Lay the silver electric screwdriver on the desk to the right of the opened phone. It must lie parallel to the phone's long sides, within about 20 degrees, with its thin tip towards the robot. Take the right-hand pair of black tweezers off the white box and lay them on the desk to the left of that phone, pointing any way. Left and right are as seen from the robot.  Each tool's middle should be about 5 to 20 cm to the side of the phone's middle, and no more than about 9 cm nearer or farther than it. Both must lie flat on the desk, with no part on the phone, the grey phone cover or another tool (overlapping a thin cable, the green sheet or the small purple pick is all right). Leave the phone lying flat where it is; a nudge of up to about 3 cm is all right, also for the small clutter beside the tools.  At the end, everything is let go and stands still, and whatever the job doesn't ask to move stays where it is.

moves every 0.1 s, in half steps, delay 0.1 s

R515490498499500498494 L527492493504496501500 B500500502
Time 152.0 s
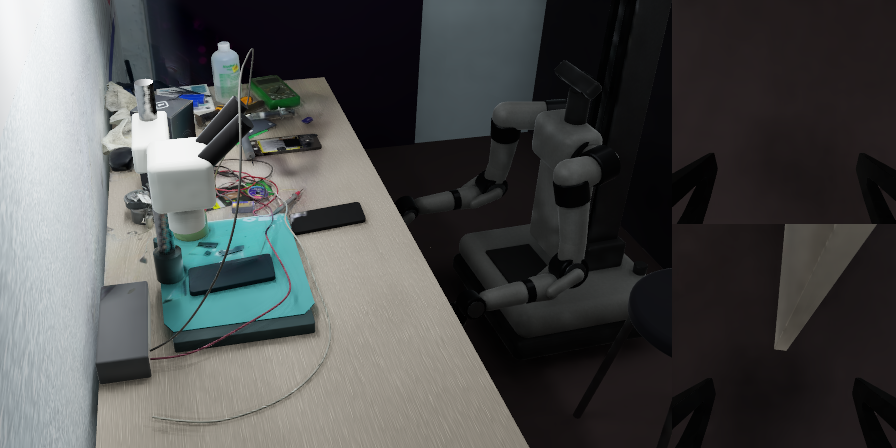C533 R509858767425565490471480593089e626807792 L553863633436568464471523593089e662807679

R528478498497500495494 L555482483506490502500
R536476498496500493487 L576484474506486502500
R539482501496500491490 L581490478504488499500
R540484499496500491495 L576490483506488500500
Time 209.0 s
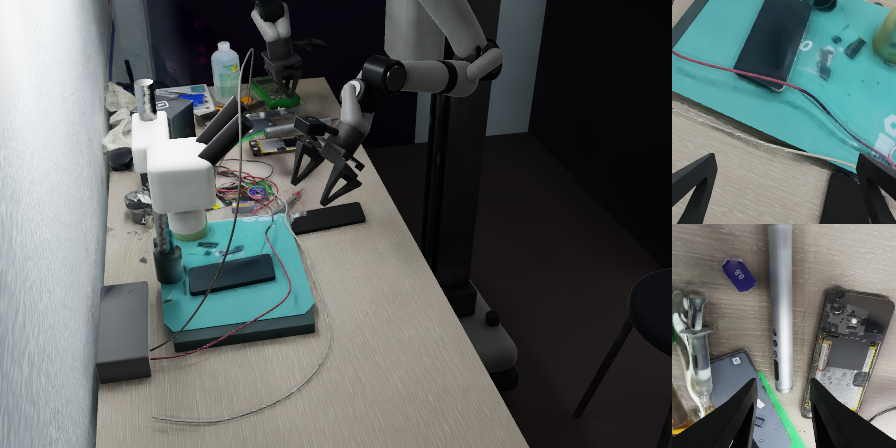C533 R476687684512599505541500409034e476575743 L494680556445571456438500579089e578646635

hold
hold
hold
hold
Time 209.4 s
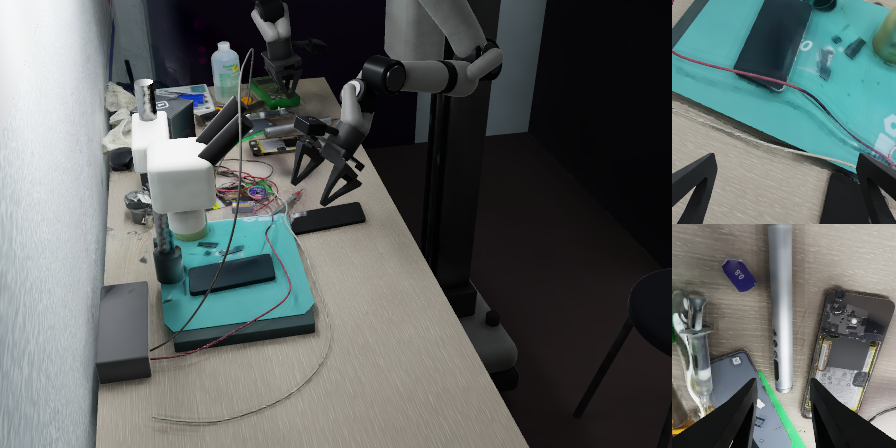C533 R476687684512599505541500409034e476575743 L494680556445571456438500579089e578646635

done
